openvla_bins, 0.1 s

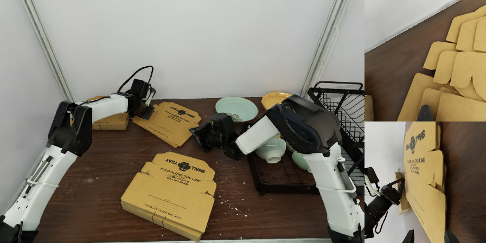R 45 49 889, -59 -12 80, 34 86 38, 34. L -175 -45 1039, 5 10 99, 90 43 -8, 0. Camera 654, -2 -76 -65

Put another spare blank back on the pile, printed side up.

128 128 128 128 128 128 96 128 128 128 128 128 128 0
